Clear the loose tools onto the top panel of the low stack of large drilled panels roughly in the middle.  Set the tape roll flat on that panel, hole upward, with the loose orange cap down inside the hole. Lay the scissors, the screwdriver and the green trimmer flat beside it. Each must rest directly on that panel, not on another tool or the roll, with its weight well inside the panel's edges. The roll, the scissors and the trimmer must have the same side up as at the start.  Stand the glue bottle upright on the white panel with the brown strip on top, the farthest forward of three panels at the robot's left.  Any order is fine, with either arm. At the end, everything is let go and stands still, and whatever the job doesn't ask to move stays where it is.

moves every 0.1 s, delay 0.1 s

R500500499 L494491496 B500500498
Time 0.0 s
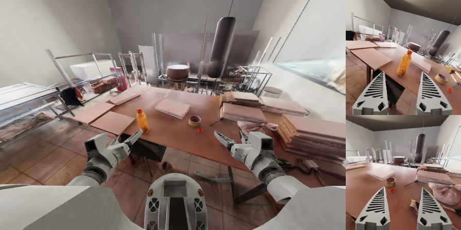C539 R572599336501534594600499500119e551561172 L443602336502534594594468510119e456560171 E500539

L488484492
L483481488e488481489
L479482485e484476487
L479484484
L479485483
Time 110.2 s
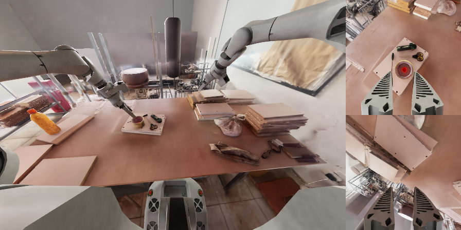C539 R560580438490578562424534445074e601502312 L428608387532592521556500417073e388503290 E500539

hold
hold
hold
hold
hold
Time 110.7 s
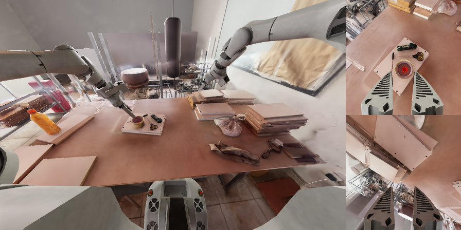C539 R560580438490578562424534445074e601502312 L428608387532592521556500417073e388503290 E500539

hold
hold
hold
hold
hold
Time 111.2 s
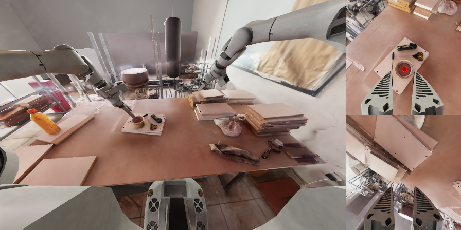C539 R560580438490578562424534445074e601502312 L428608387532592521556500417073e388503290 E500539

hold
hold
hold
hold
hold
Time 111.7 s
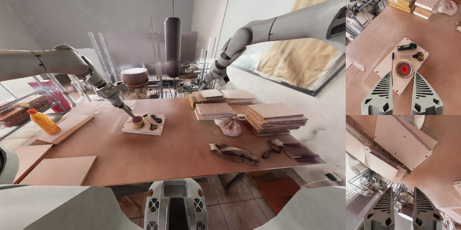C539 R560580438490578562424534445074e601502312 L428608386532592521556500417073e388503290 E500539

done
